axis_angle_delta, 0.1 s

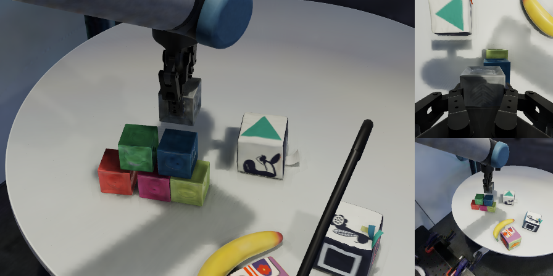R 623 42 176, 0 0 -100, -94 -35 0, 45. Camera 5 -408 750, 64 41 -65, 54 -84 0

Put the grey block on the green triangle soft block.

position: 7.6 -4.8 -1.0; rotation: 0.12 -0.99 0.11 0.4; gripper: 0.5
